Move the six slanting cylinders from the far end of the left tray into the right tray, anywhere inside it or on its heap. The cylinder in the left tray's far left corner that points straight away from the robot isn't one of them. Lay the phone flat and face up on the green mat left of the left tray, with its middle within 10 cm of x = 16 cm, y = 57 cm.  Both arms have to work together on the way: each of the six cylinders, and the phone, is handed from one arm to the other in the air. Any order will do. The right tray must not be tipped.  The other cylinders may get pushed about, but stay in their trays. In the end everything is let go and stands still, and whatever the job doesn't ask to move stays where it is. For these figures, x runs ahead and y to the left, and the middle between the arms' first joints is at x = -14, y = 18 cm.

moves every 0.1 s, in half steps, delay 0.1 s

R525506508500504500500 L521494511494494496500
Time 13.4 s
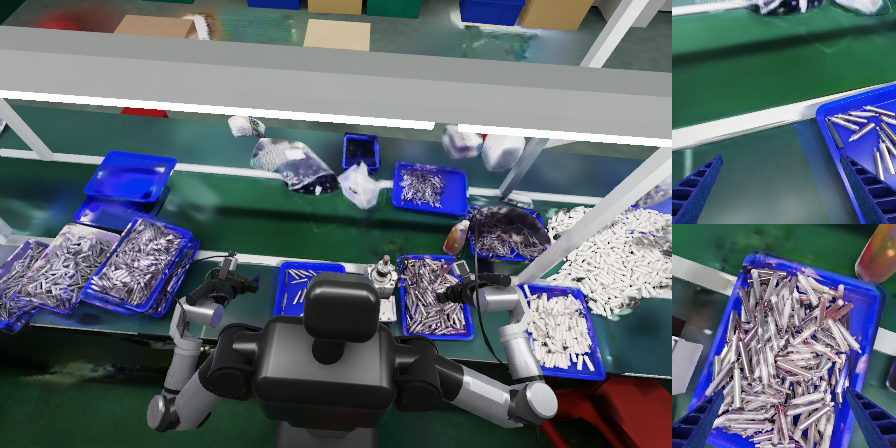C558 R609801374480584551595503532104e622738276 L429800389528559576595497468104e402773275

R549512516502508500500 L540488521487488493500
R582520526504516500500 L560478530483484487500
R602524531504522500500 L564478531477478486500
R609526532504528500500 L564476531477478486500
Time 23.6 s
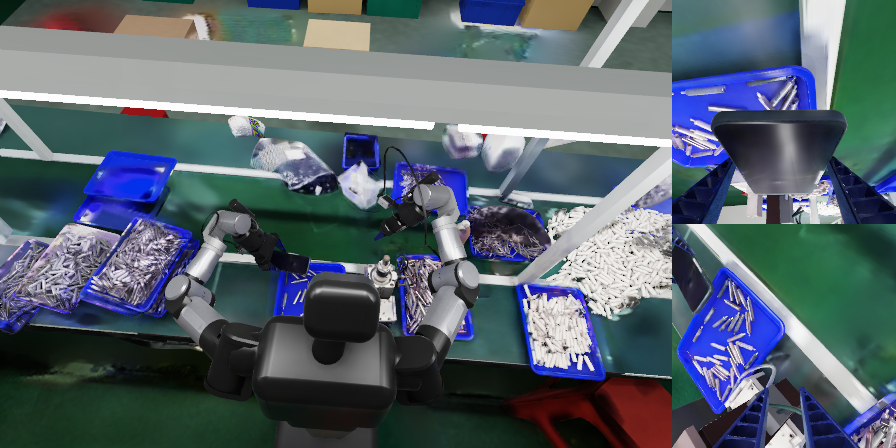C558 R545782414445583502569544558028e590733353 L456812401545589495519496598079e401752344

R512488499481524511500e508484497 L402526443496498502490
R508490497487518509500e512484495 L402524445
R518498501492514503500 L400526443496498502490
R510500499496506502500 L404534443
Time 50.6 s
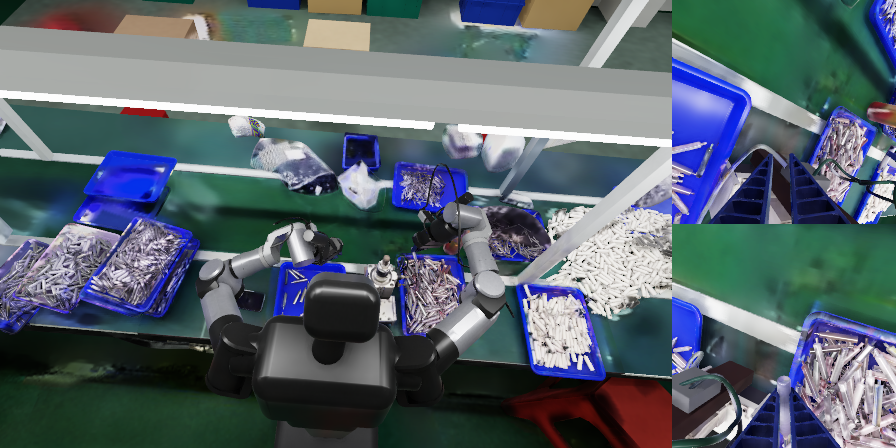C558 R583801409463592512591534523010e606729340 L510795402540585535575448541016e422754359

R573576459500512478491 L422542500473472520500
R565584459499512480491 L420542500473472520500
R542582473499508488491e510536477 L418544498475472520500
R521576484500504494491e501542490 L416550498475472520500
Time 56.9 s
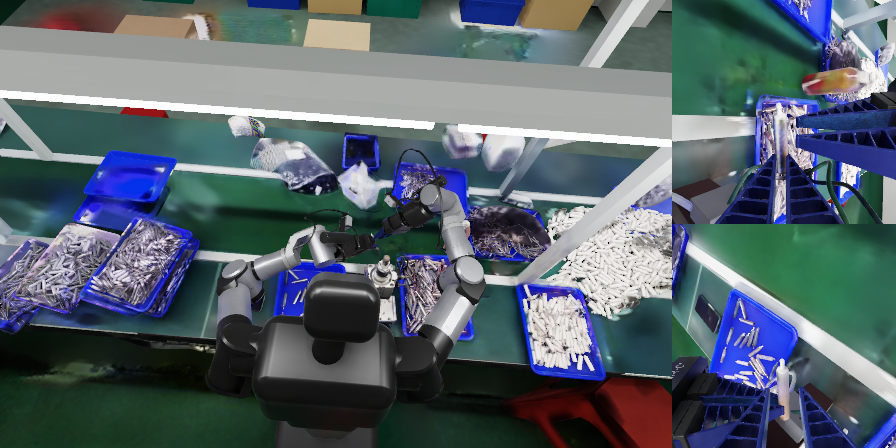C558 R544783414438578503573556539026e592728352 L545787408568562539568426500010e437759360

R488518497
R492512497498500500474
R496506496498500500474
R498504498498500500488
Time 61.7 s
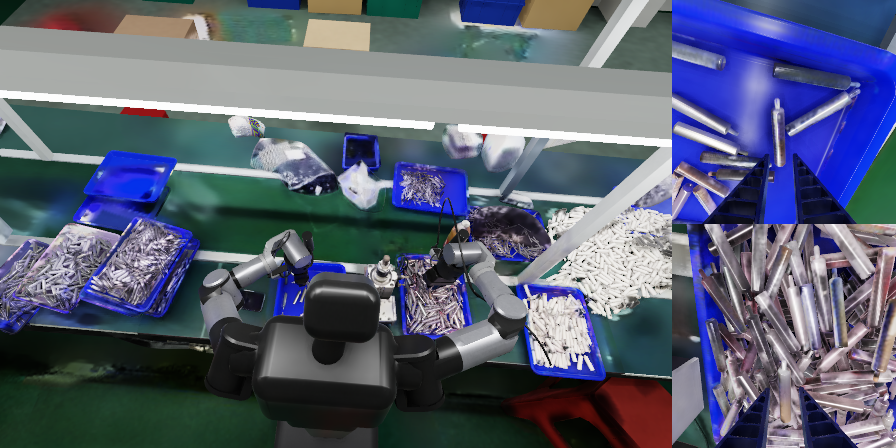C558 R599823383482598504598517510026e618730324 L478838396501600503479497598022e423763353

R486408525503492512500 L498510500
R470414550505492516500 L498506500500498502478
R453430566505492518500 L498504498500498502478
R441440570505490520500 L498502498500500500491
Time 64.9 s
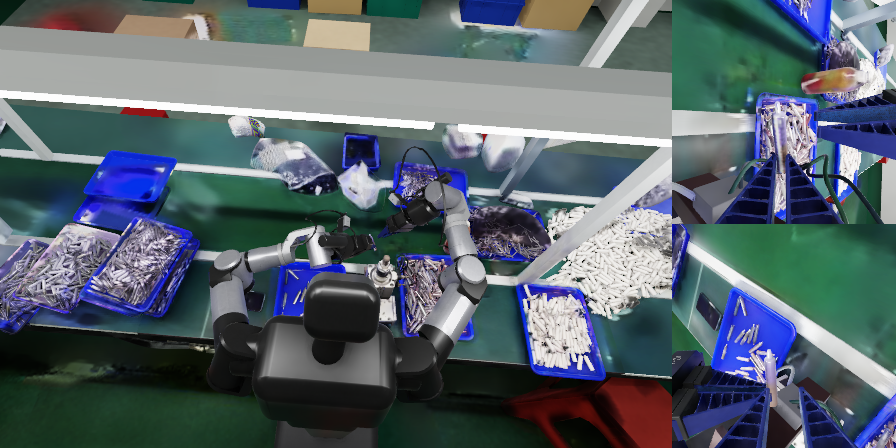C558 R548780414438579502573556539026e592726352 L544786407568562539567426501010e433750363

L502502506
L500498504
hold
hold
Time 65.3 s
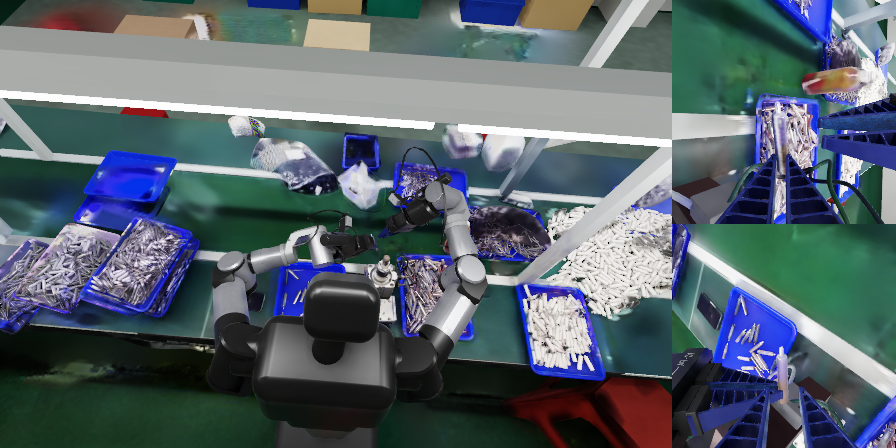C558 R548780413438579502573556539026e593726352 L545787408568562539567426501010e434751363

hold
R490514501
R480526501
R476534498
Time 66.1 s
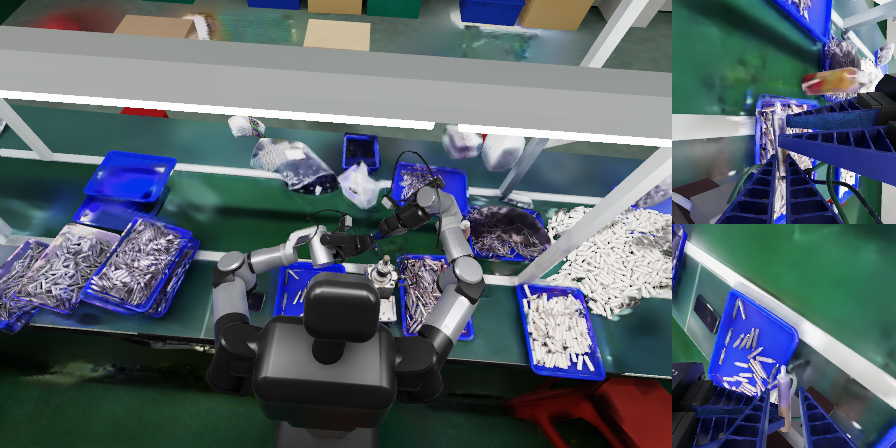C558 R542786414438578502573556539026e592729352 L545787408568562539567426501010e434751363

R498508498498500502474
R500504498500500500488
R502504498498502500491
R500504498498500500492
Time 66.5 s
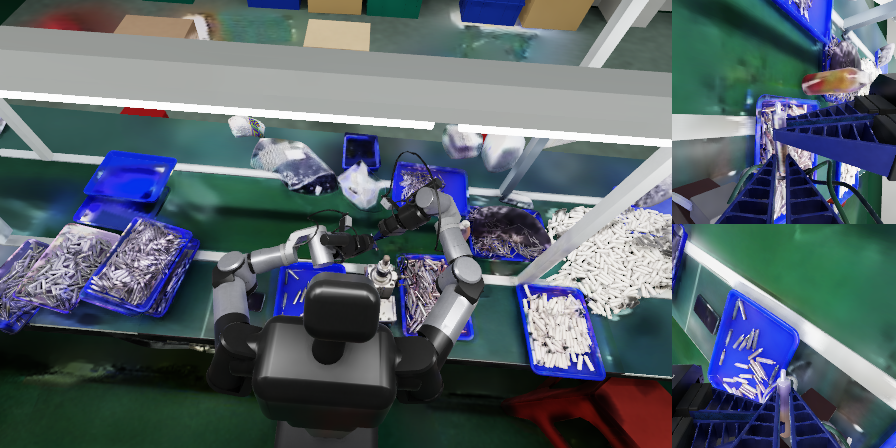C558 R541787414438578502572557539010e592729352 L545787408568562539567426501010e434751363

R500504498498500500492
L500498500500500500518
L498496500500500500518
R526506498500500498492 L481484489500500502513
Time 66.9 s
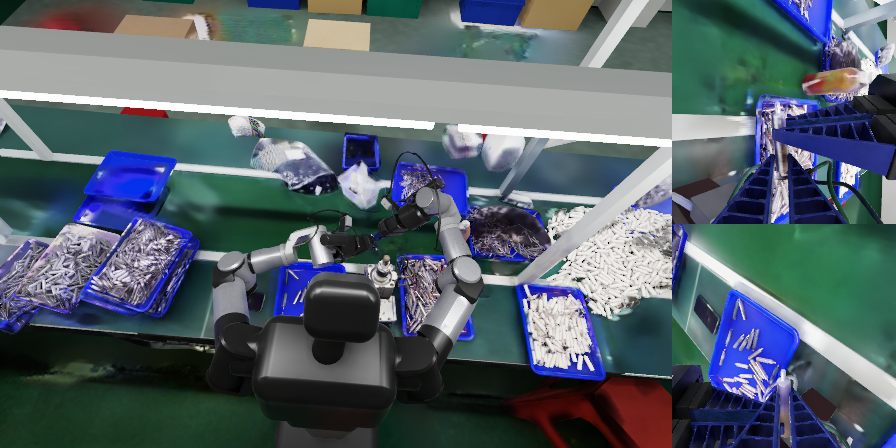C558 R542787414438578502573557539010e592729352 L545787408568562539567426501019e434751363

R552510498500502496492 L462474479498498502500
R588518500497508490492 L430484475491492509500
R606522498497510486492 L404502475485488515500
R614526490497512484492 L397524483481484517500
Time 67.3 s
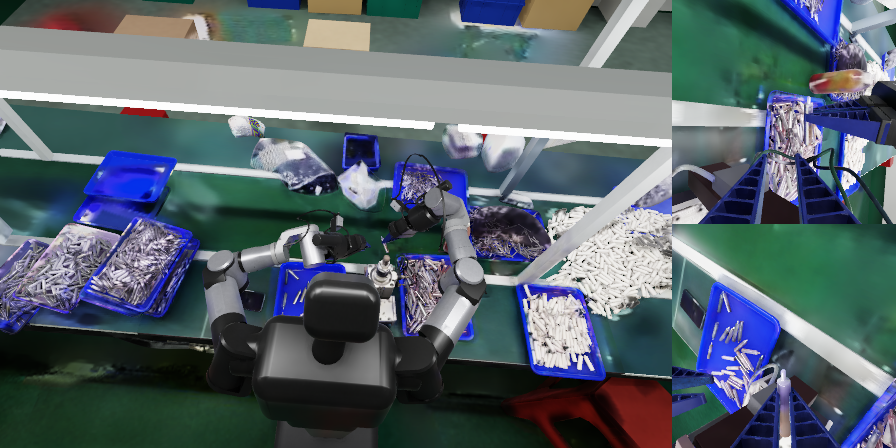C558 R554790413442581502576553537010e594729351 L534784404563567539570429507026e427748362

R611530480497514482492 L401542489477482520500e461502483
R604538466494514478492 L401550491476480524495e473506486
R595540457496512476492 L403548493476478524495
R586544444496512476492 L405546493476476524500
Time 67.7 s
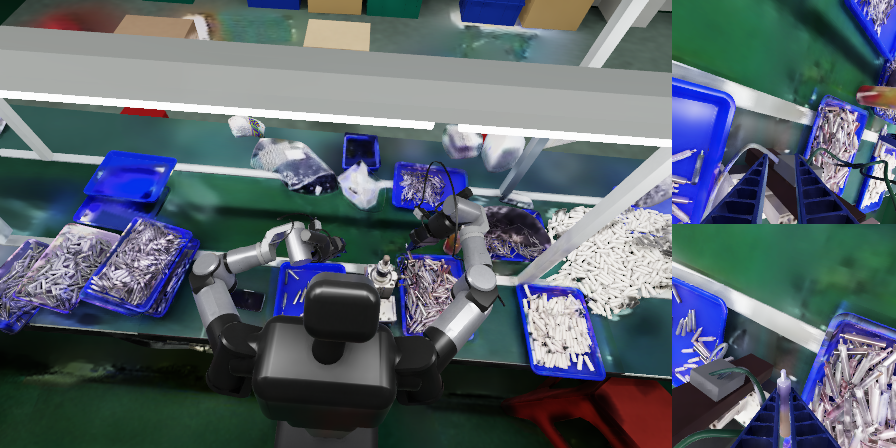C558 R577797408455589505586542527010e602728344 L513792402547581535578444528024e419747360

R581548434494512478492 L405546495476476524500
R575550428494510478492 L405548495476478524500
R573548427496512478492 L403548495474478524500
R567558431497510482492 L401550493474476524500
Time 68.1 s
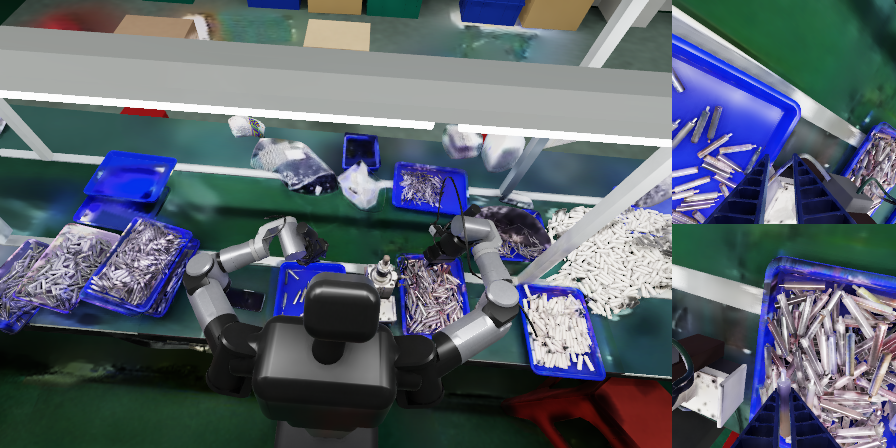C558 R595807395471596506595527517010e613727332 L494801401527593525579464549022e415745359

R564568435495508484492e527512452 L399552495476476524500e494508494
R541572457497506488492e514526473 L409568495478480524500e500518494
R519568479500504494491 L421582494477480520500
R504550494 L447584492481484515500
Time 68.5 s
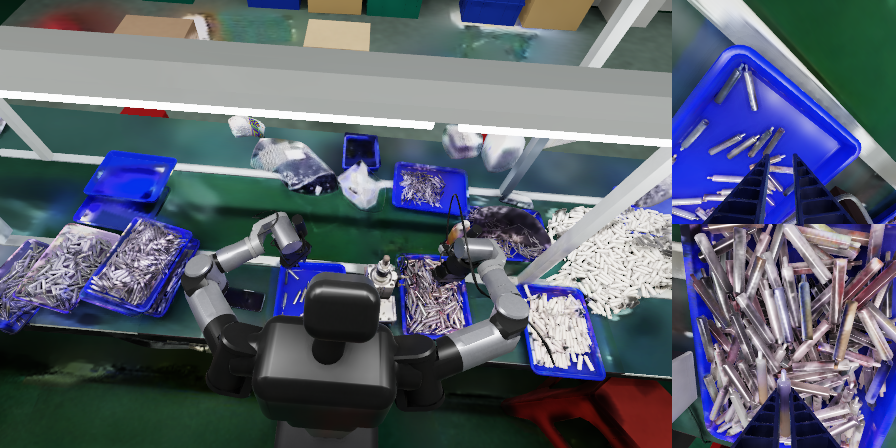C558 R606821384482598505598517511010e618729323 L475813400508599512574486565022e414746358

R504536498 L468580494487488513500
R502516502 L488560495492494507500
R502504500 L494544496496498504500
L498522498
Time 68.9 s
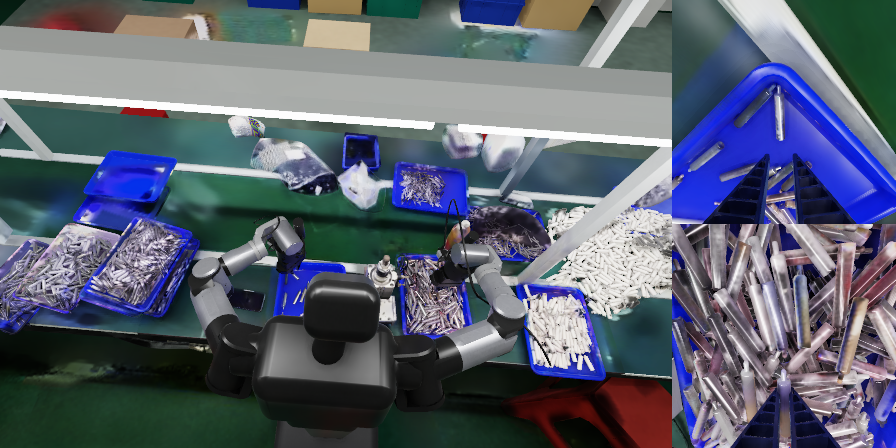C558 R606827383482598504598517511010e618732324 L470827400501600504570496571022e417751357

L498510494
L496504498
L496502498
L496502498
L496502498
L498502498
hold
R500498502500500500518 L498518500
R500498502500500500518 L500534502
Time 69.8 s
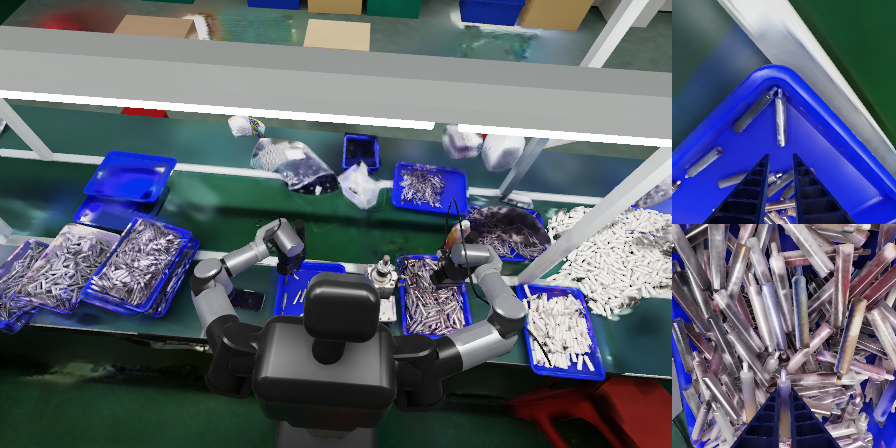C558 R607827383482598505598517511012e618732324 L469829400500600504570497571022e418752357

R500498500500500500513 L502540502
L502536502
R502474498 L500528500
R506450498 L500522500
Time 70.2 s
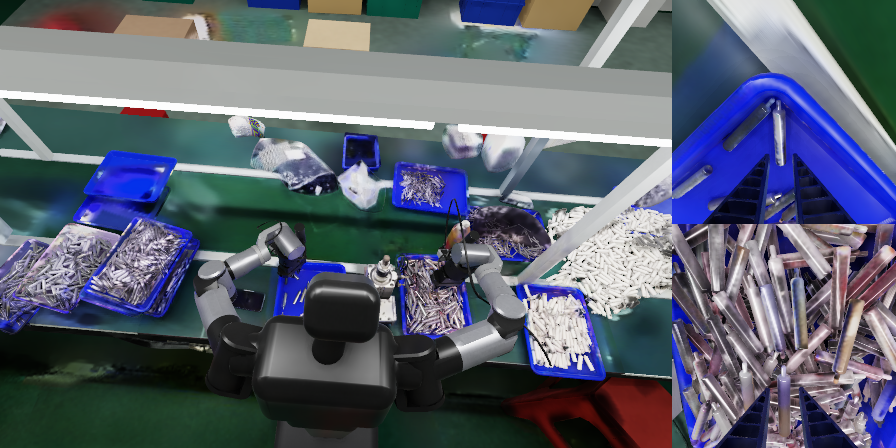C558 R607826383482598505598517511026e618731324 L469837400500600504570497571022e420755357

R493420517502496506500 L500514502
R478404530503492512500 L502508500
R456412553505492516500 L502504500500498500478
R438432565505492518500 L502504500500498500478
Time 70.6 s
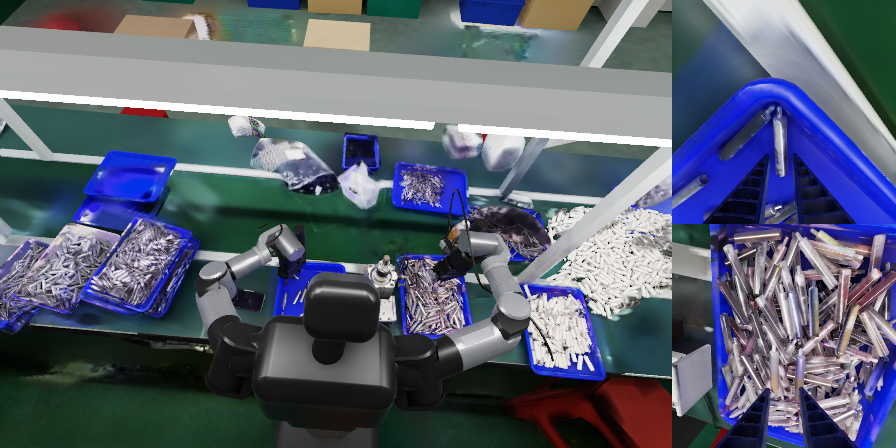C558 R604810387476597505596523514026e617726325 L469839400500600504570498571016e420756356

R425442570506488522500 L502502500500500500491
R427442569506488522500 L502502500500500500491
R425442570506488524500 L502482500500500500491
R423442568506488524500 L500462500
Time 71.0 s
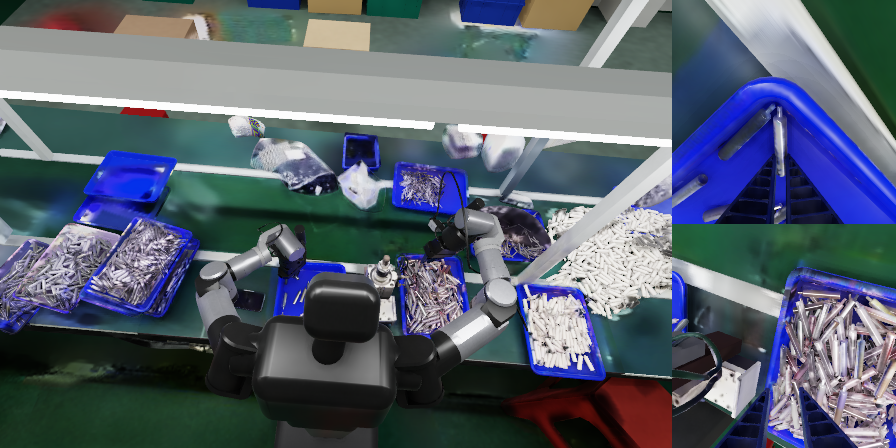C558 R588797400461592505590537524026e609727337 L469839400500600503570498572010e420755356

R418446558506490522500 L512426503506506494491
R411448551506490522500 L522406504511510489491
R402456535503488520500 L551402506517514485491
R396460526503490520500 L575406505521518480491
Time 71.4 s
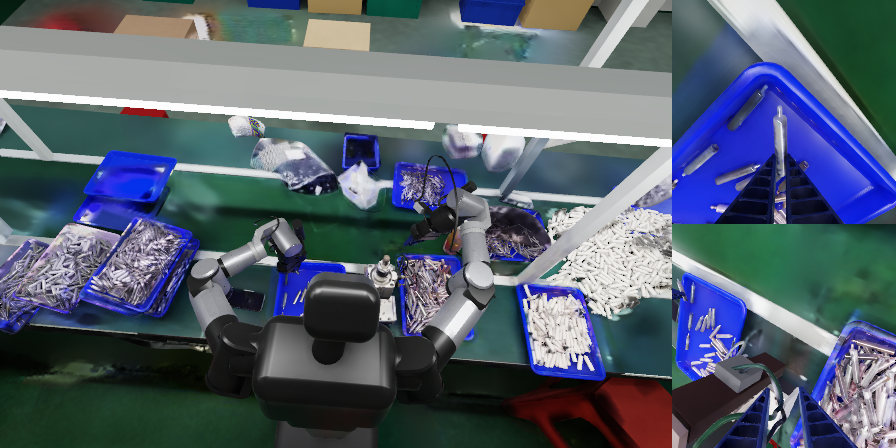C558 R570787411446584503580550534026e597727349 L472824400505600508572491568010e416751357

R407470513503492516500 L594420503524524476491e504502502
R420478504503494510500 L605432506526526474491e512514501
R442486500502496504500 L608440502526526474491
R458492499 L603440505526524474491
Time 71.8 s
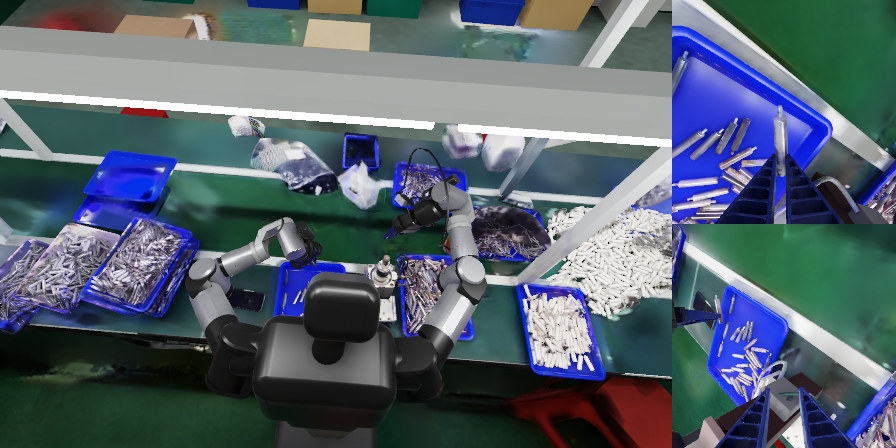C558 R552781414438579502573556538026e592727352 L491809402524594523579468552011e416750357

R480496499 L602440503526524474491
R494500498 L600440503528526474491
L604438502528526474491
L604438502526524474491e536526503
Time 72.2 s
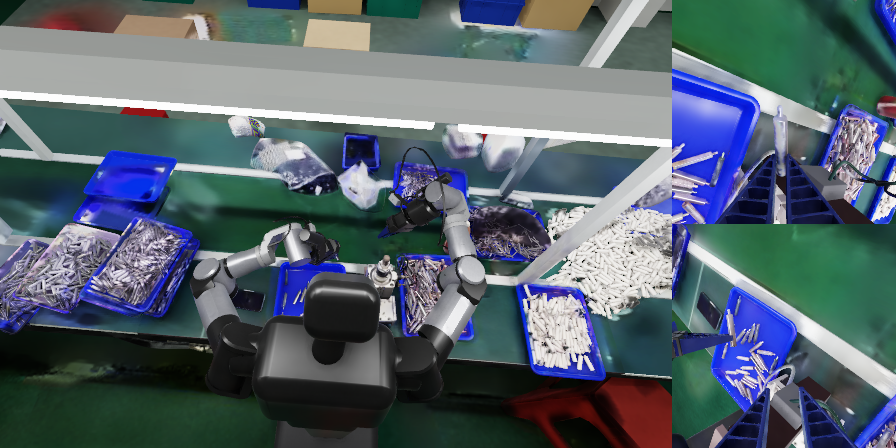C558 R548780414438579502573556539026e592727352 L512797403546582535578444529011e420752358

L609440504524522476491e549526507
L609444506521520478491
L595470513515516485491
L582494520511510489491
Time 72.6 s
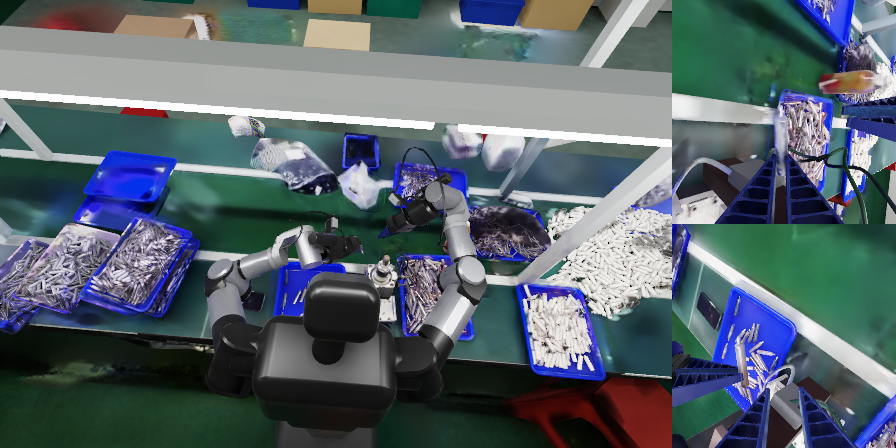C558 R548780414438579502573556539026e592727352 L535785404564567539570429506011e429756359

L553512518506504494491
L533518514e530516496
L515512509
L506502504
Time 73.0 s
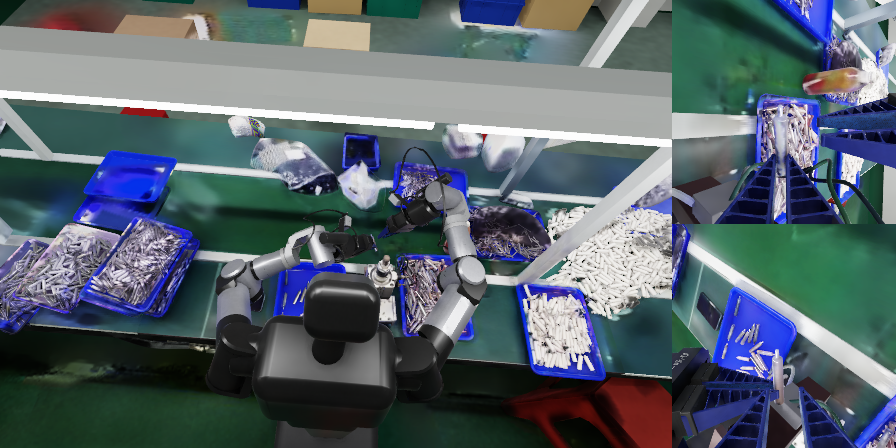C558 R548780414438579502573556539026e592727352 L545787407567563539568426501011e437759360

L500496504
hold
hold
hold
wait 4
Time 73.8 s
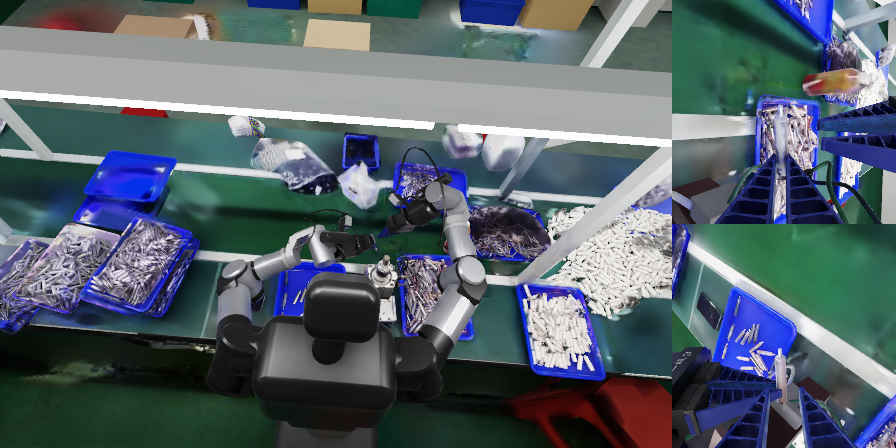C558 R548780414438579502573556539026e592727352 L545787408568563539568426501011e437759360

R488512501
R476524502
R472530498
R476528498
R482522499
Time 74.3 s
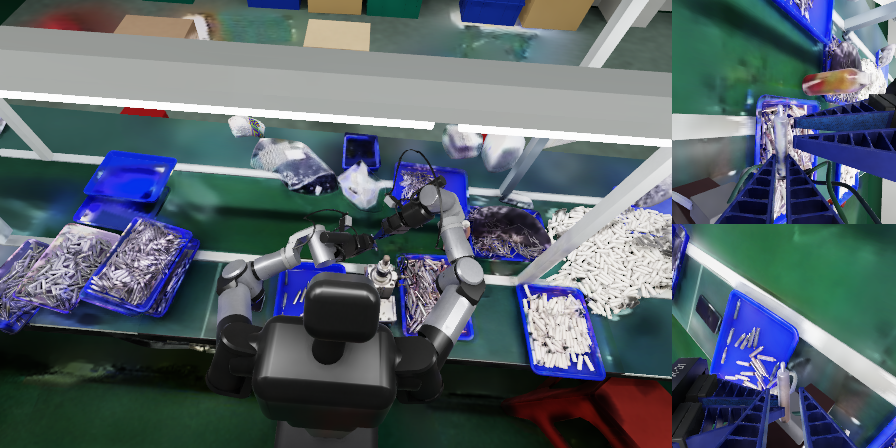C558 R543784414438578503573557539026e592729352 L545787408568563539568426501011e437759360

R488516499
R494510498500500500474
R498508498500500500474
R500504498498500500488
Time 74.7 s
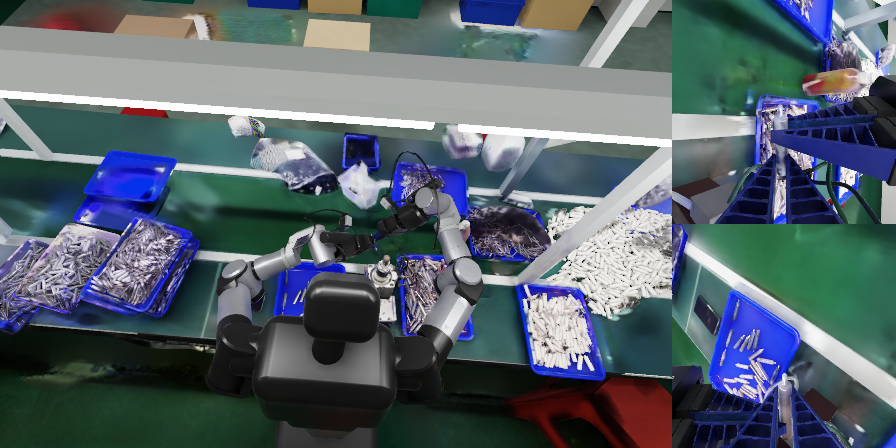C558 R541786414438578503573557539011e592731352 L545787408568563539568426501011e437759360

R500502498498500500491
R500502498500498500491
R500502498500498500491
L500500498502502500518
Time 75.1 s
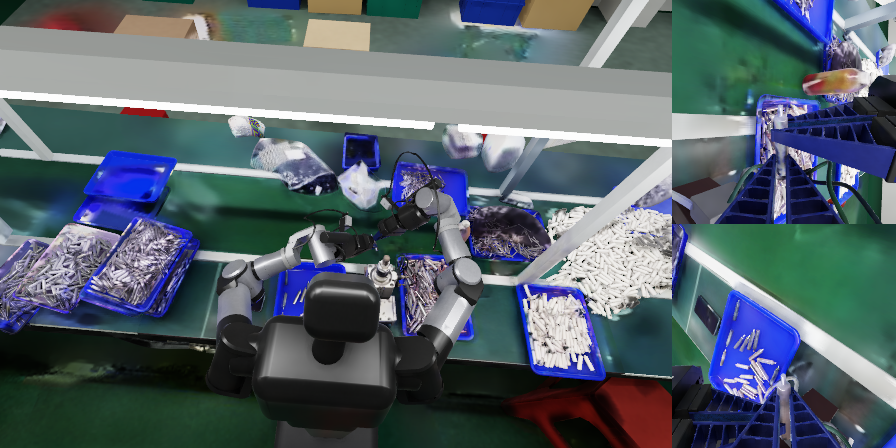C558 R541787414437578502572557539010e592731352 L545787408568563539568426501010e437759360

L500498498502502500518
R528506500500500498491 L479484489500500500513
R556512500500502496491 L459472481
R592518499497508490491 L426468471
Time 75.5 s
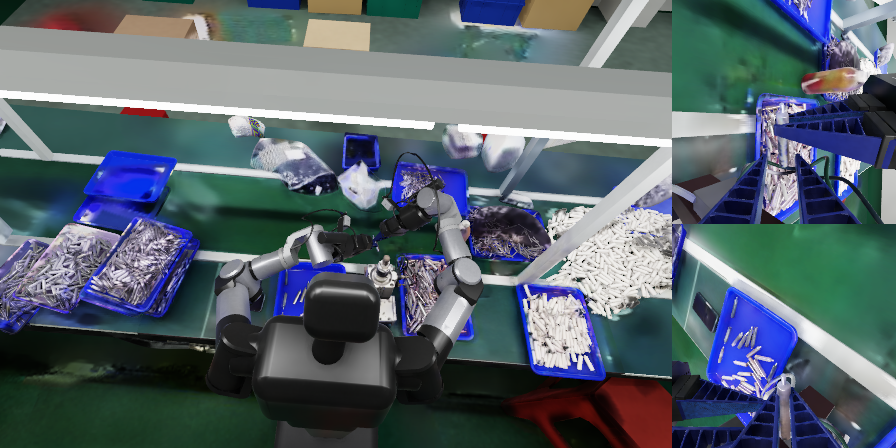C558 R544788414438579502573556539010e592731352 L542785407568562539567426501027e434758359

R614524498497510486491 L401470465
R622528489497512482491 L394482472
R619530479495514480491 L400492475
R614536464494514478491 L420500482e435508455
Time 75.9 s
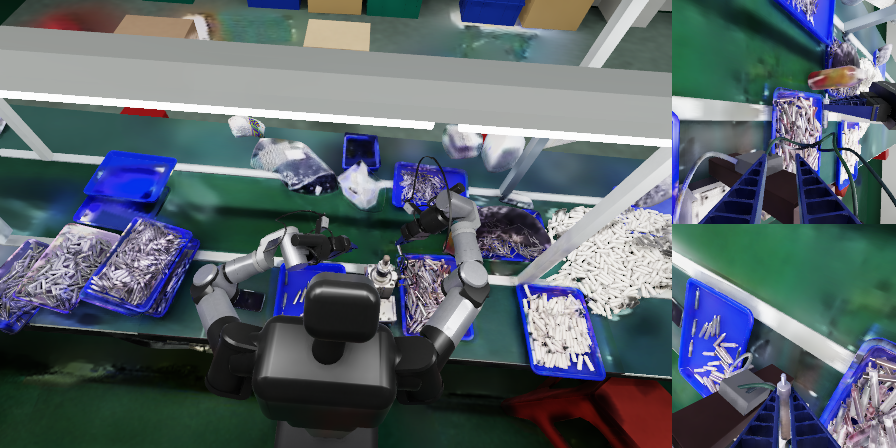C558 R567793412447585504581549533010e597729349 L523779401568562539567426501027e417756354

R607540452496514478491 L441500486e455510461
R598546441496512478491 L469502490
R591548433494512478491 L490502497
R589548429494510478491
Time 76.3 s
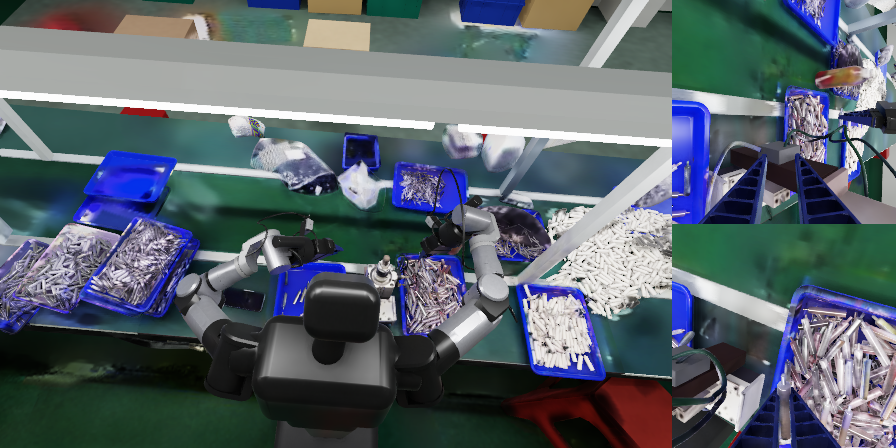C558 R590801402463593506591535522010e609729338 L513779399568562539567426501027e408757348

R589546427496510478491
R583554430497510480491
R579564432495510482491
R553572454495506488491
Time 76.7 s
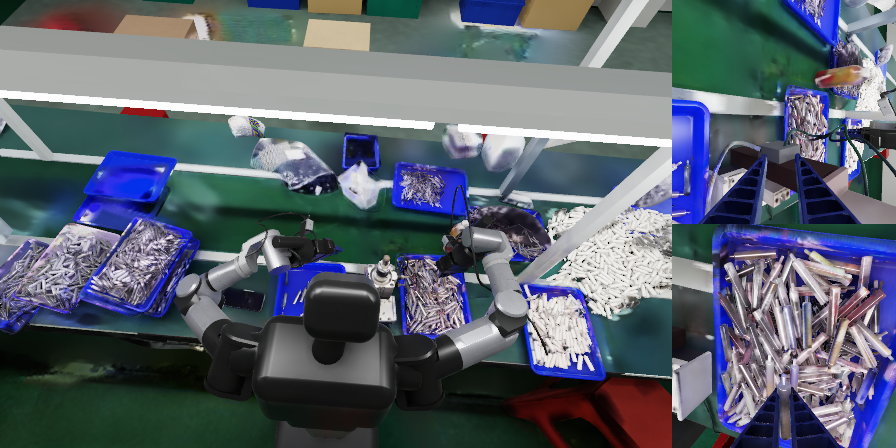C558 R608812388478597506597521514010e617728326 L513779399568562539567426501027e408757348

R530574476498504494491
R509556491
R506538496
R502516502
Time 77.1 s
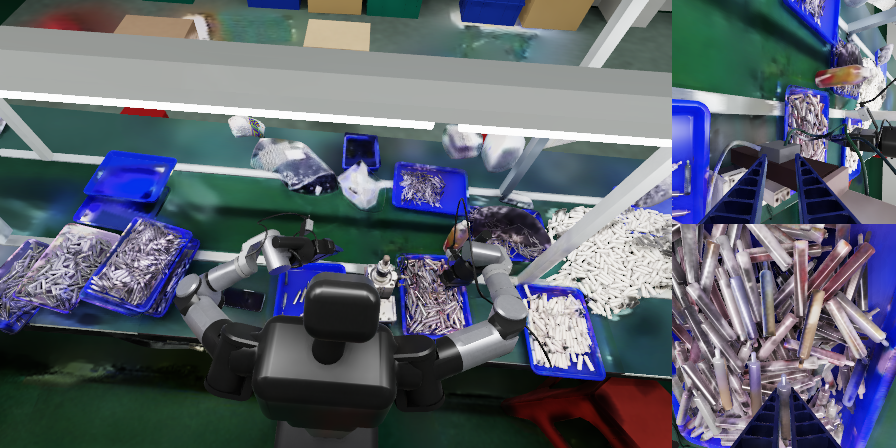C558 R614825383482598505598518511010e618732323 L512779399568562539567426501027e408757348

R502506500e500512496
Re502508496
hold
hold
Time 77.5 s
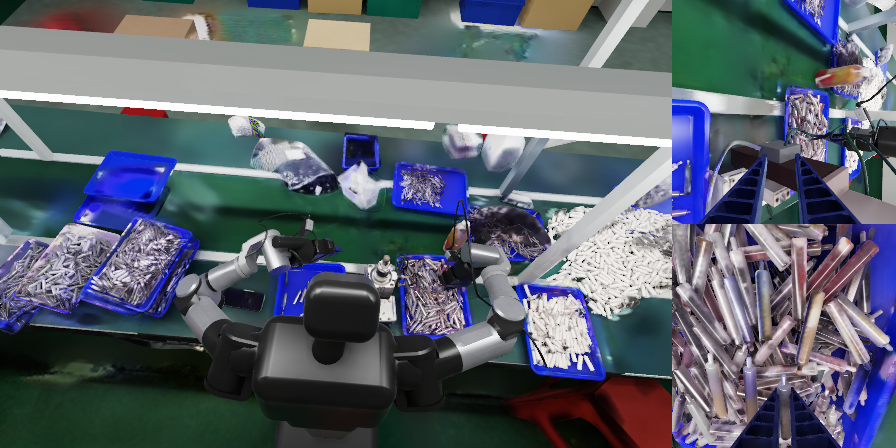C558 R614827382482598505598517511010e618734323 L512779399568562539567426501027e408757348

R502496502500500500518
R502496502502500500518
R502488500502500500513
R504480498
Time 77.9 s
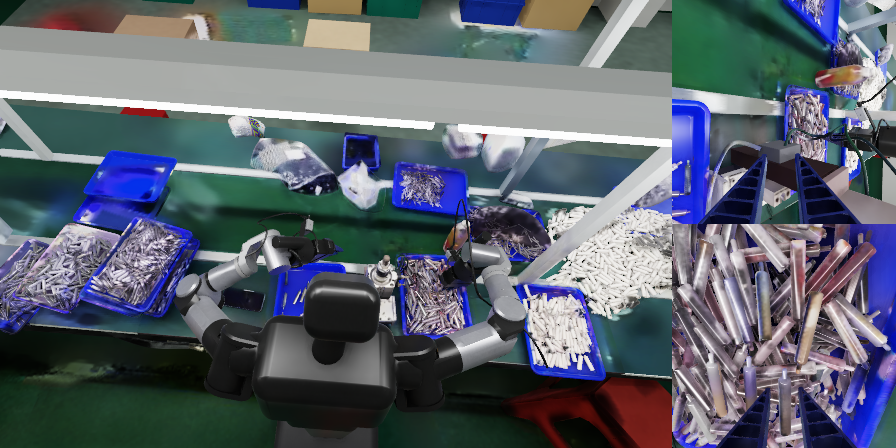C558 R614826383482598505598517511026e618733323 L512779399568562539567426501027e408757348

R508458497
R508440499
R510430501
R510428499
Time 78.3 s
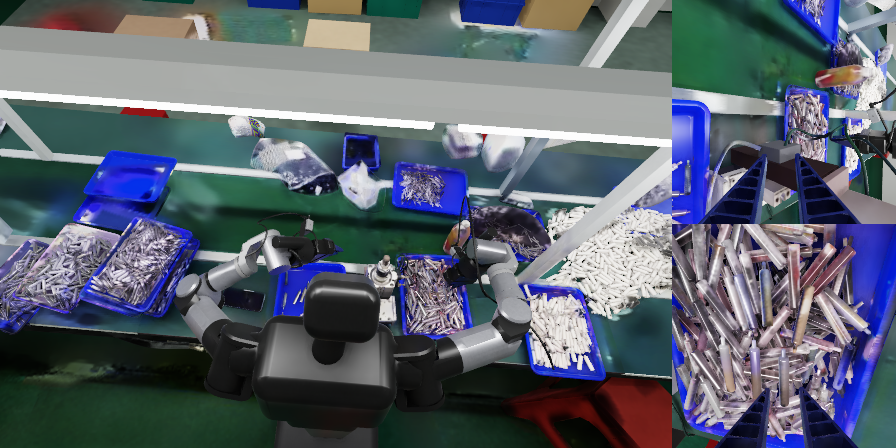C558 R616817382482598505598517510026e620728321 L512779399568562539567426501027e408757348

R510440499
R506454502
R502478500
R500492502
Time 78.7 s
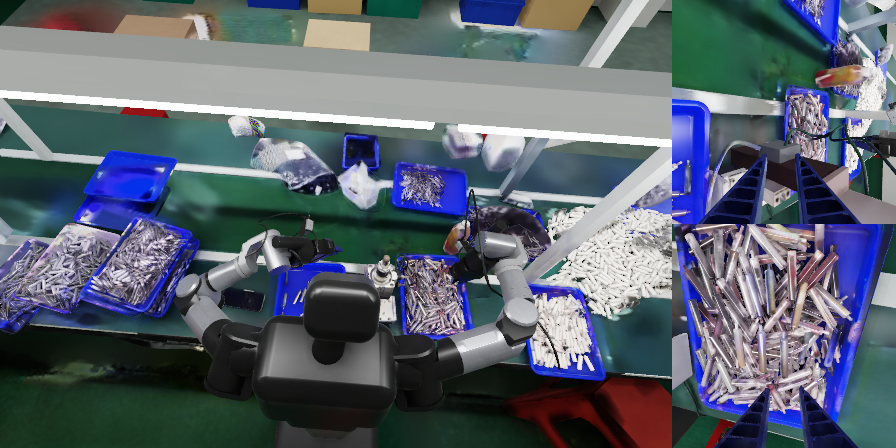C558 R618806381482598505598517510026e620723319 L512779399568562539567426501027e408757348

hold
hold
hold
hold
